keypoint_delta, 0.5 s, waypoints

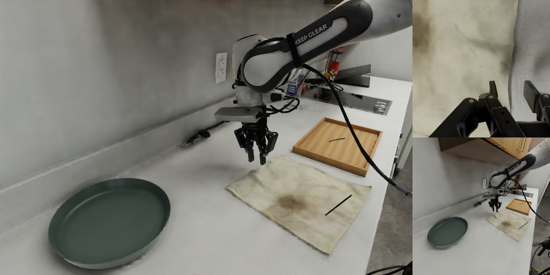R 165 398 650, 16 97 -16, -69 23 68, 38. Camera 440, 1 45 89, 100 -3 0

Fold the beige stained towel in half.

R505522495500501499494500505
